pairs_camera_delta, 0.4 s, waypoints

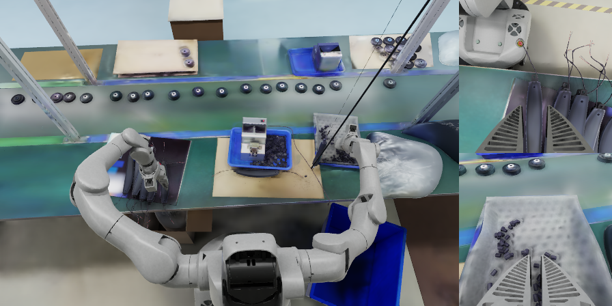R 589 -66 1516, 11 -13 99, 99 14 -9, 17. L -328 170 1344, 4 56 83, -99 13 -5, 42. Camera 1341, -2 -49 -87

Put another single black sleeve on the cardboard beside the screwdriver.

R: position x=+1 y=+5 z=+10 rotation rx=-0.1 ry=+0.0 rz=+0.0 grip=+1 | L: position x=+6 y=+52 z=+26 rotation rx=-10.6 ry=+1.5 rz=-0.2 grip=-5
